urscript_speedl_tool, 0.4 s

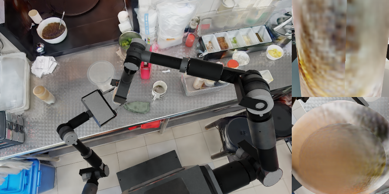R -108 806 335, -22 97 9, 25 -4 97, 64. L -128 880 343, 73 27 63, -59 -21 78, 82. Base. Camera 1157, 0 93 36, 100 0 0

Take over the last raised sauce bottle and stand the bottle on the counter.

speedl(in_tool([0.001, -0.004, -0.001, -0.01, 0.01, 0.02]), a=5) # right
rq_move(181) # right
speedl(in_tool([0.000, 0.000, 0.000, 0.00, 0.00, 0.00]), a=5) # left
rq_move(195) # left
set_base([0.000, 0.000, 0.000])
